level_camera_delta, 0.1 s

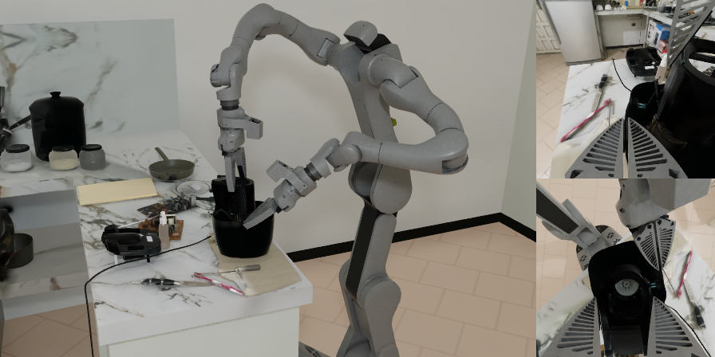R -96 646 1737, 7 100 0, -33 2 -94, 86. L -60 743 1638, -76 64 -5, -7 0 100, 4. Camera 887, 0 34 94, 100 0 0

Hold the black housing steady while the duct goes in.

R501507501501500500460 L500500500500500500496
